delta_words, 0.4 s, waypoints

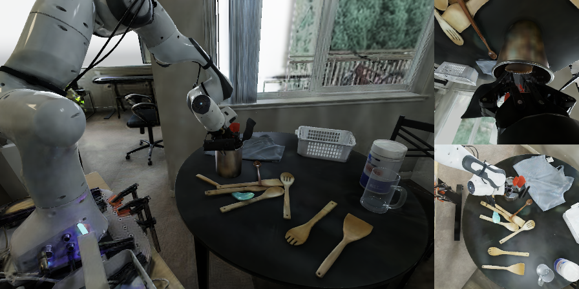R 53 459 924, 33 73 59, -94 17 30, 22. Camera 621, -1 45 89, 100 2 0

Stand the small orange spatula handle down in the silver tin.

R left 2 up 5 tipaway 2 cw 1 tipleft 1 open 15
